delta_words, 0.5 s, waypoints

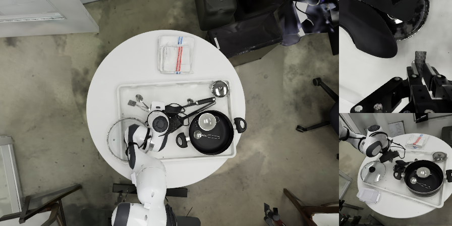R -84 1460 52, -13 98 16, -75 1 -66, 14. Camera 1526, 0 100 4, 100 0 0

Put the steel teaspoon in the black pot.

R right 144 up 85 near 45 tipnear 2 ccw 21 tipright 3 close 13
